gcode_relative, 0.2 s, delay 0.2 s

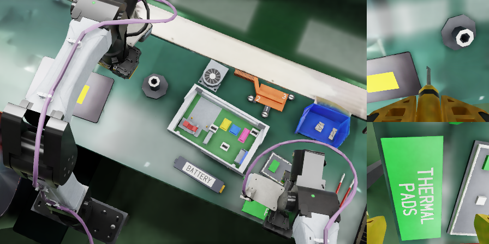R 193 -183 64, 6 4 -100, 100 -1 6, 78. L 323 256 145, 0 0 -100, -14 -99 0, 19. Camera 57 -7 1064, 22 9 -97, 39 -92 0

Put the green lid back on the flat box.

T1 G91 G1 X0.0 Y0.0 Z0.0 A0.1 B0.0 C0.3 S79.0
T2 G91 G1 X0.0 Y0.0 Z0.0 A0.0 B0.0 C0.0 S5.0
